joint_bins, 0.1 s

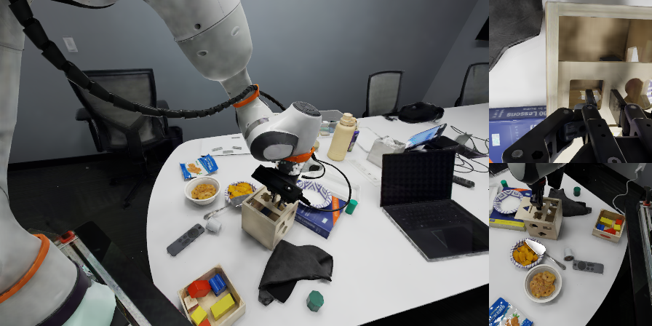R joints -8 28 -11 -123 25 150 -37, 533 -178 141, 4 11 -99, 8 99 12, 21. Camera 78 -348 644, 67 45 -59, 58 -82 2

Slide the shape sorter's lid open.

129 133 127 137 127 124 131 63
